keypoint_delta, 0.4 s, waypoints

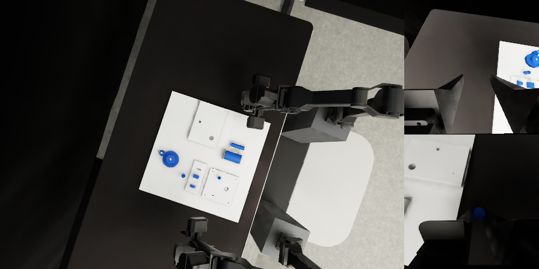R 155 1166 160, -52 85 7, 14 0 99, 13. L -64 1060 -305, -57 82 7, 12 0 99, 50. Camera 1196, 0 100 4, 100 0 0

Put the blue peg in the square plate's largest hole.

R495456474500499503494499477 L500500500501500504500500495
